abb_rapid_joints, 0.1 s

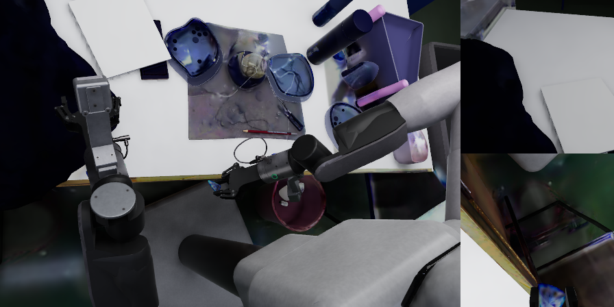R joints 83 44 -129 -125 -76 -19 23, 210 -6 59, 3 52 -85, -75 58 33, 23. L joints 8 17 2 -126 -24 59 8, 467 215 185, 82 -12 -56, -14 -99 0, 70. Camera 261 277 849, 2 -40 -92, -38 -85 36
T_ROB_R: MoveAbsJ [83.0,43.5,-128.9,-125.4,-75.5,-19.0,22.6], vmax, fine, tool0;
T_ROB_R: g_MoveTo 22.9;
T_ROB_L: MoveAbsJ [8.4,17.1,2.4,-126.2,-23.6,58.9,7.8], vmax, fine, tool0;
T_ROB_L: g_MoveTo 70.4;

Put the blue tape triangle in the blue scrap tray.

T_ROB_R: MoveAbsJ [79.7,47.8,-129.7,-128.2,-78.9,-16.1,24.1], vmax, fine, tool0;
T_ROB_R: g_MoveTo 19.8;
